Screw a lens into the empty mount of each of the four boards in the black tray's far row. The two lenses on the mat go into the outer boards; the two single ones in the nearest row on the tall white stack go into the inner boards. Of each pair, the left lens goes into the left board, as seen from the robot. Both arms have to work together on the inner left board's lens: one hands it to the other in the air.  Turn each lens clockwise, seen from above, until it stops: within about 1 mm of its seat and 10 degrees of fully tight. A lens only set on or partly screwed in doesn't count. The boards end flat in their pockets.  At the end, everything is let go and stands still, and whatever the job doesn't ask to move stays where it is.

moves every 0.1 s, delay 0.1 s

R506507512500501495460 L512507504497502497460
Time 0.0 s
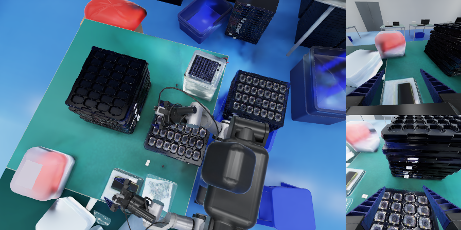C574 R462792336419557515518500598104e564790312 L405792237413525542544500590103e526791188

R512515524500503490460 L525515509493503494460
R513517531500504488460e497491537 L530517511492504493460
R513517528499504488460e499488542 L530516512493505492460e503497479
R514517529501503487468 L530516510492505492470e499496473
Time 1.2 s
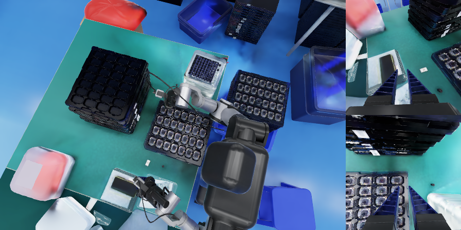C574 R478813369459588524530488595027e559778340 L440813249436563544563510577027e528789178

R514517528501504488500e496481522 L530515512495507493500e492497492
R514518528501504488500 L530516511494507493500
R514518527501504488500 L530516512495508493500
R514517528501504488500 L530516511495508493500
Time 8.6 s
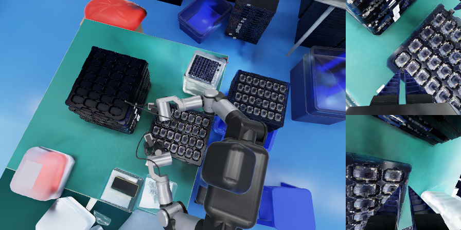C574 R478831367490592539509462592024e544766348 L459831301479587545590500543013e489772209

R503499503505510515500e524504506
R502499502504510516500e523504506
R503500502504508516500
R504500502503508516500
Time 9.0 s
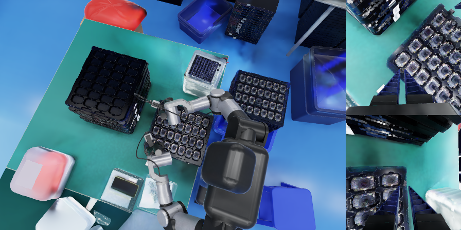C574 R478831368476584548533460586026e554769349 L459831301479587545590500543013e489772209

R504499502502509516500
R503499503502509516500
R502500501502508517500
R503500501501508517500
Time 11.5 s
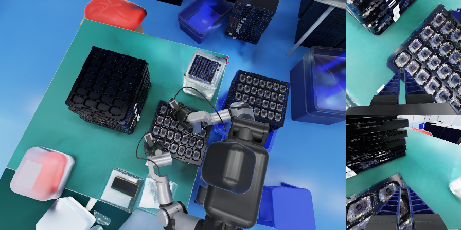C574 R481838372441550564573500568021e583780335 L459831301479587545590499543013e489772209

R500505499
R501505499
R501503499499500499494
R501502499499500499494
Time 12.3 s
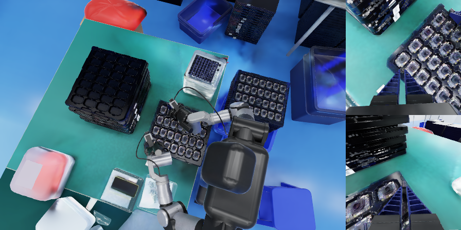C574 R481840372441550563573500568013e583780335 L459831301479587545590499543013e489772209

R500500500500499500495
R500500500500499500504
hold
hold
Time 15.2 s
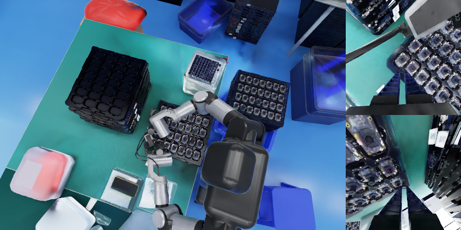C574 R467832355491589545419467549013e530760343 L459831301479587545590500543013e484767207

R508497514496503491500
R506498510497503493500e491486502
R508500509496503492500e489485500
R506497513498502493500 Le495495499
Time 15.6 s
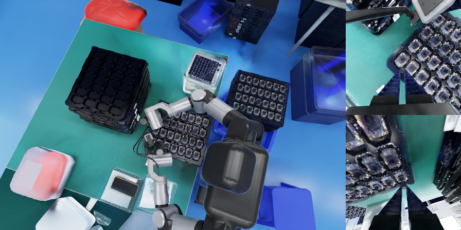C574 R471832360507592538418484555013e526755343 L459831301479587545590500543013e484767207

R506499509498502493500 Le495494499
R504499506498501495500
R503499505498501496500
R504500505498502496500
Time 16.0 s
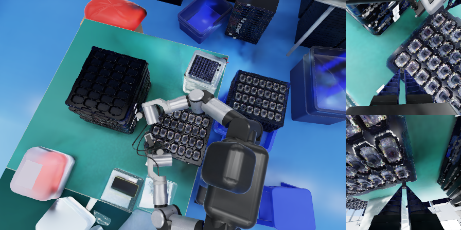C574 R473831363515593534418493556013e523752342 L459831301479587545590500543013e483766207

R503499504498502496500
R504499504498501496500e492489498
R502499503499501497500e493489499
R501498506
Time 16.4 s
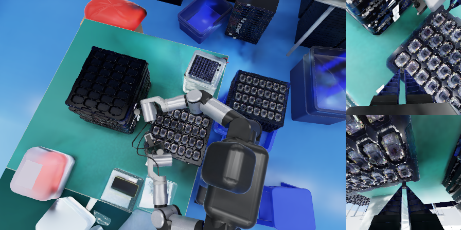C574 R475832364521593531418500558013e520750341 L459831301479587545590500543013e483766207

hold
hold
hold
R497503497500500500509 L496504509500500501509
R496506494 L491507519
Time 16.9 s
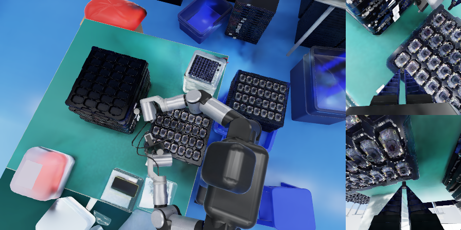C574 R475831365522592531419500558014e519749340 L459832302479587545590500544013e483766208

R496509495 L492510518
R498511498 L494512512
R499510499 L497512506
R500508501 L499509502
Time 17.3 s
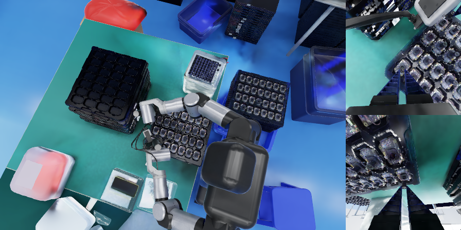C574 R474835363522592531419500558014e517751337 L456836308478586545590500543014e484765215

R500505501 L500506500e497495501
R500504501 L502505501e496494501
R500504501 L498503499
R500503501e499496501 L499504499
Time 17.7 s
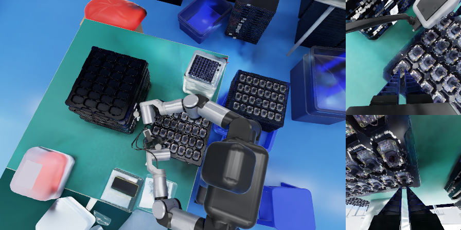C574 R474838363522592531419500558014e517751335 L456838308478586545590500543014e484764216

R500502501e499496502 L500503499
R500500504 L501503500
R500500503500500500514 L501502500500501500514
R500500502500500500507 L501501500500501500513e498497501
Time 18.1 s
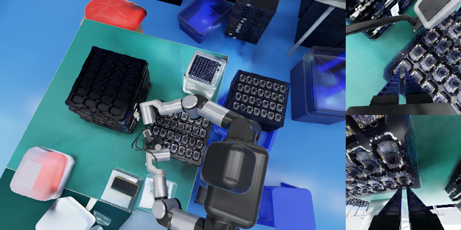C574 R474839363522592531418500558016e516751335 L456839308478586545590500543017e484764216

L501501500500500500507
hold
hold
hold
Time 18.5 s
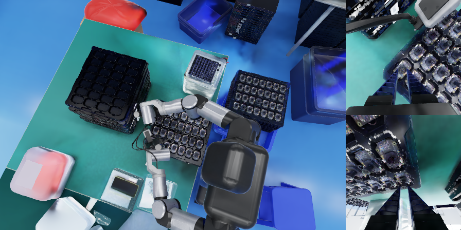C574 R474839363522592531418500558022e517750336 L455839308478586545590501543026e483763216

hold
R500500500493500505500 L503492497
R500501500486500510500 L504484493
R501501502484501511500 L504475492501501500520
R500501497484500511500 L505468494503501500520
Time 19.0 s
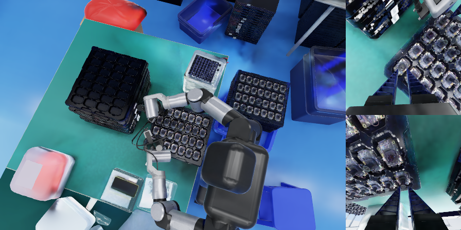C574 R474839363513597519419500558022e523750344 L457835306478586545590500543031e482763213

R500500499487500510500 L507466504510503503510
R501501500489500508500 L509467512515505504500
R500501499493500504495 L512473514517506504500
R501500501498500501495 L509474516518506506500
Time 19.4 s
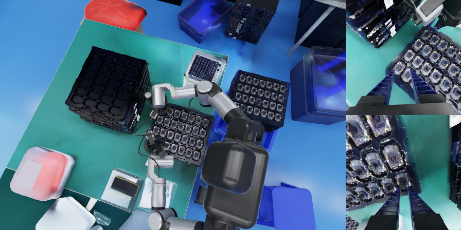C574 R473839363501600501419500558021e533749353 L460821309478577560593498538046e480763204

R499500499500500501495 L510477515518506505500
R500500499500500500495 L510476516518505505500
R500500500500500500495 L509477515517504506500
R500500500500500500495e499494502 L509479514516504506500
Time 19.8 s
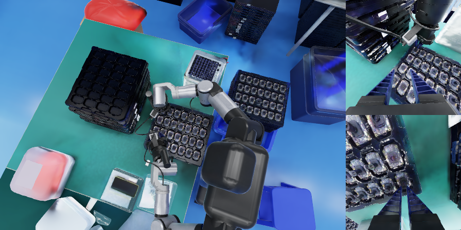C574 R473839363500600500419500558015e534749354 L464811316478556580596497529046e483767196

R500500499500500500495e499494502 L505488508510502503500
R501500501501515500495 L504491507508502503500
R501500500500528500509 L504487509510502504500
R500501499499526500500 L504490507509501503500
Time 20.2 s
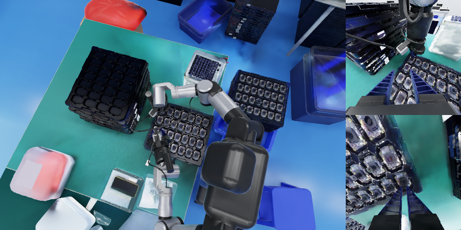C574 R474839363500600501429499570014e533749354 L467804320478540589597499524046e487772193

R499500499500521500500 L503492506507501502500
R499500499500512500500 L502496503503501501500
R499500499499516500500 L500496502503500501500
R500500499500524500500 L501495503504501502500
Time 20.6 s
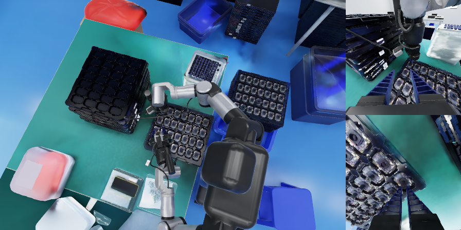C574 R474839363500600500452500588014e532749352 L468801323479532592597499523046e490775192

R500500499500524500500 L501496504504501502500
R499501499500523500500 L501497503503500502500
R499501500500516501500 L501498502
R499501500500529501500
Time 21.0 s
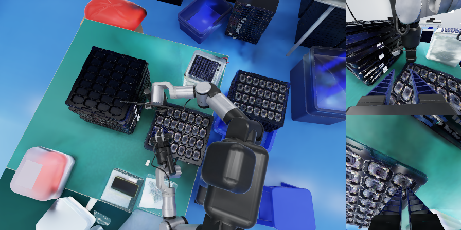C574 R474839363500600501484499599014e531750351 L469799324479526594598501522046e492776193

R499501499500548500500
R499501499499552500500
R499500500500552501500e501507497
R499500500500553500500e504509498
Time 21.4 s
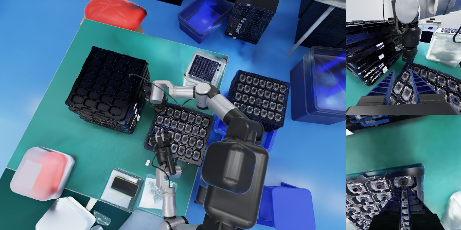C574 R474840363500600501551499586014e530751350 L469799324479526594598501522046e492776193

R498501496499553501500
R498500499500552501500
R499500500500551501500
R498499500500552501500
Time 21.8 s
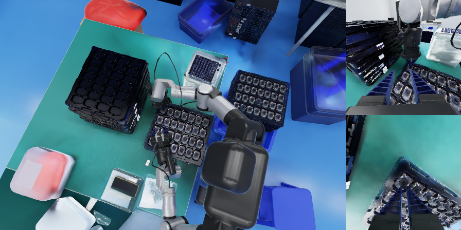C574 R474840363501600501598499521014e533754350 L469799324479526594598501522046e492776193

R498500499500552501500
R498500499500552501500
R499500499499551500500
R499500499499551500500e508514494
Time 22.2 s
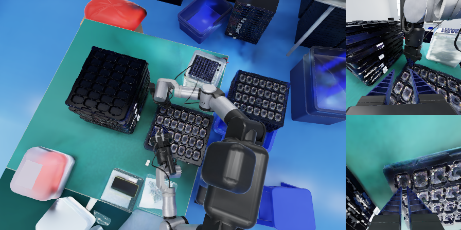C574 R474840363500600500582500442014e537758350 L469799324479526594598501522046e492776193

R500501498500552500500e508517492
R499501496499552501500
R499501496499551501500
R500501496499528500500
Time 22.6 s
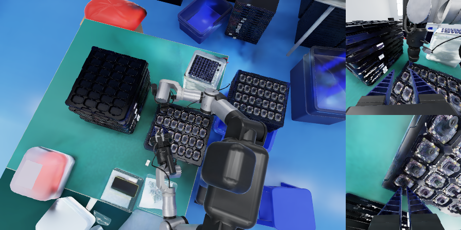C574 R473840364500600500513500401014e540763348 L469799324479526594598501522046e492776193

R500501495499504500500
R499501496
R499501497
R499501497
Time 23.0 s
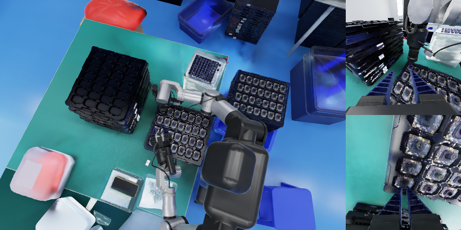C574 R474840363500600500499500400014e541765347 L469799324479526594598501522046e492776193

R499501497
R499501498
hold
hold
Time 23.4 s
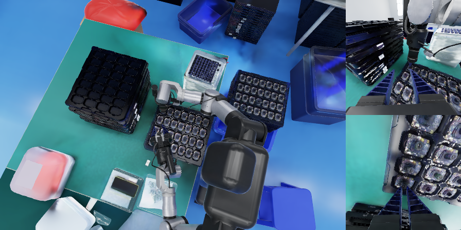C574 R473840363500600499499499400014e541764347 L469799324479526594598501522046e492776193

hold
hold
R499499500500500500514
R499499500500500500514
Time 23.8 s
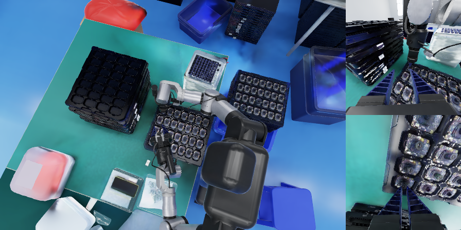C574 R474841363500600499499499400017e540764347 L469799324479526594598501522046e492776193

R499499500500500500508
hold
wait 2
R500500500500477500500
R500500500501453500500
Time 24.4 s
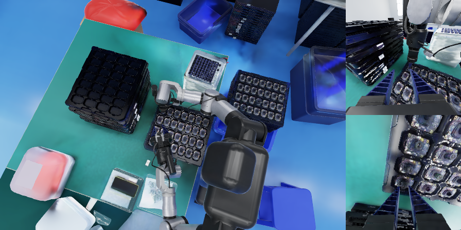C574 R473840362500600499507499400027e540764347 L469799324479526594598501522046e492776193

R500500502501448500500
R500500501500448500500
R500500502500448500500
R500500502501448500500
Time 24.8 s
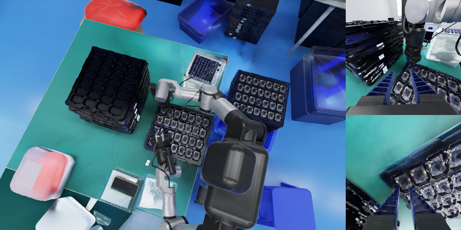C574 R474840362500600499577499436027e538760349 L469799324479526594598501522046e492776193

R499500502501472500500
R499500502500496500500
hold
hold
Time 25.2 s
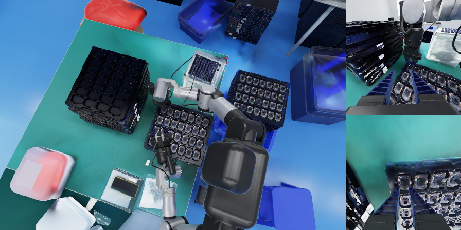C574 R474841363501600500594499465027e535757349 L469799324479526594598501522046e492776193

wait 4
R501499501
R501499501
R502500501500500500495
R502501501500500500495
R501500501500500500495
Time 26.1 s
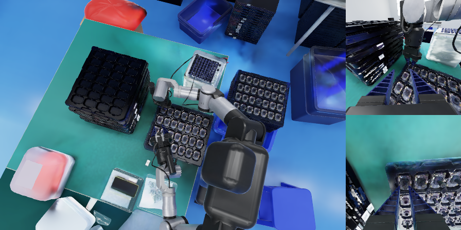C574 R474840363500600500594500465024e535757350 L469799324479526594598501522046e492776193

R500500501500500500495
R500500501500500500495
R500500500500500500495
R500500500500500500495
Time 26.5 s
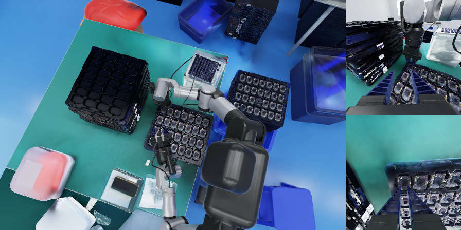C574 R474841363500600500594500465018e536757350 L469799324479526594598501522046e492776193

R500500500500500500495
R500500500500500500495
R500500500500500500495
R500500500500500500495
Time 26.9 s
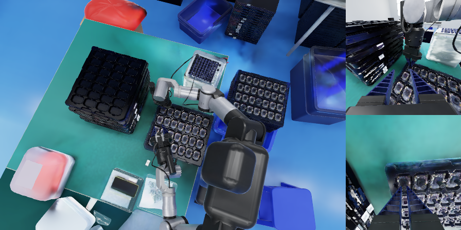C574 R474840363500600500594500465014e536758350 L469799324479526594598501522046e492776193

R500500500500523500509
R500500500500547500500
R500501500500552500500
R499501499500551500500
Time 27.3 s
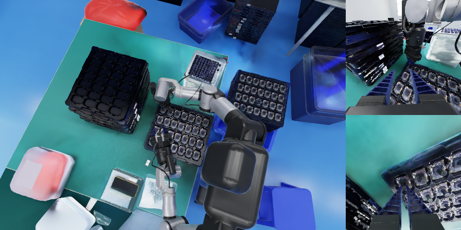C574 R474840364500600500568500426015e538759350 L469799324479526594598501522046e492776193

R499501498500551500500
R500501498500552500500
R500501498500528500500
R500501499500504500500e500506494
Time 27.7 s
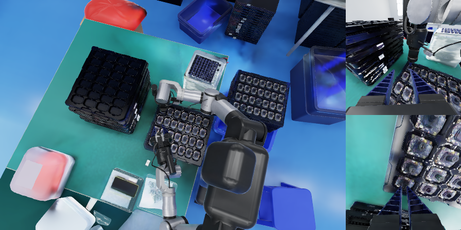C574 R474840363500600500501500400015e540763348 L469799324479526594598501522046e492776193

Re500505495
hold
hold
hold
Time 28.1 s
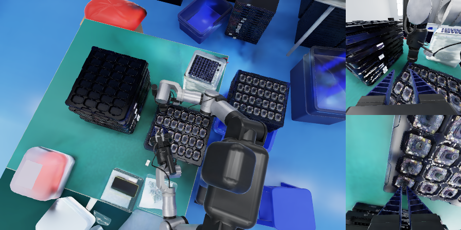C574 R473840363500600500499500400014e540765347 L469799324479526594598501522046e492776193

R501501499500500500514
R501501499500500500512
R500500499500500500507
hold
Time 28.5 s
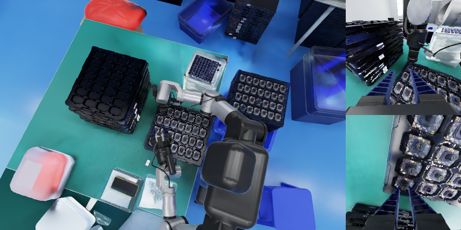C574 R474841363500600500499500400026e540765347 L469799324479526594598501522046e492776193

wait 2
R500488500
R500478500
R503472509499502504500
R507470514498503506500
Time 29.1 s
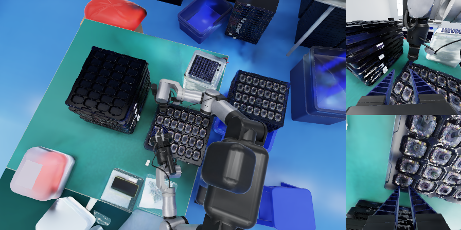C574 R474835363500600499499499400026e542764348 L469799324479526594598501522046e492776193

R512471519498503506500
R511471517498503507500
R512471517498503507500e527488519
R511471516498503507500e527485519
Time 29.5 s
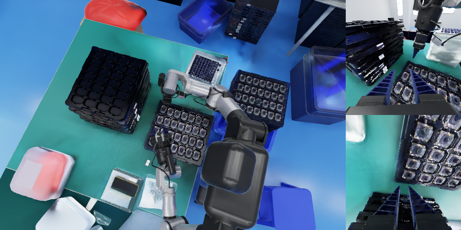C574 R478822369490599496495495400026e551762354 L469799324479526594598501522046e492776193

R512471519498503506500
R512471517497503506500
R512470518498503507500
R511471517498503507500
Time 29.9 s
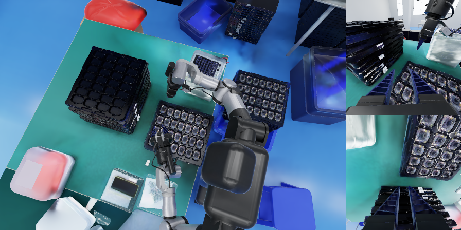C574 R483810376480598492491490401026e560756360 L469799324479526594598501522046e492776193

R511471517497503506500e523481512
R511471517497503506500e523478513
R513472519498504506500
R513472517497504506500
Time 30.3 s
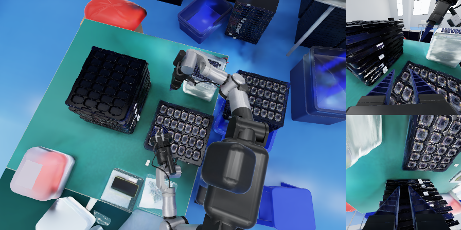C574 R487797383470595489488485402026e569750364 L469799324479526594598501522046e492776193

R513471518497503506500
R514472518498503506500e520483505
R519475517498504506500e526483504
R524478517499504505500
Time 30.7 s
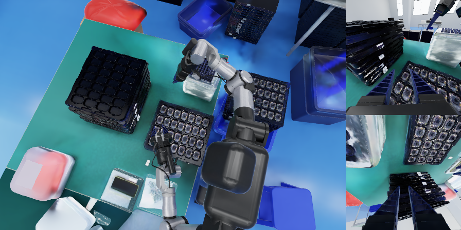C574 R493785389461591487485480403026e576745366 L469799324479526594598501522046e492776193

R528484514501504504500
R530487512502504504500
R533493509502504503500e533498492
R534496507503504502500e535497490
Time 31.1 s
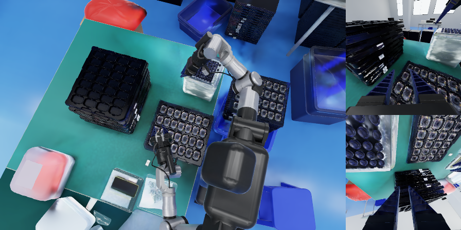C574 R504779395454588490481479404026e587744364 L469799324479526594598501522046e492776193

R536499507505503500500
R535499506504503501500
R535500506504504501500
R535500506504504501500
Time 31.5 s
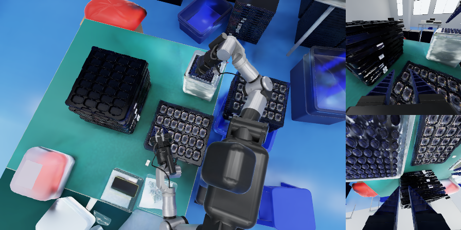C574 R519778397452588498476484404026e600745358 L469799324479526594598501522046e492776193

R535499506504503502500e530499482
R535499506505503502500e530497480
R536501506505504501500
R534500506504504501500
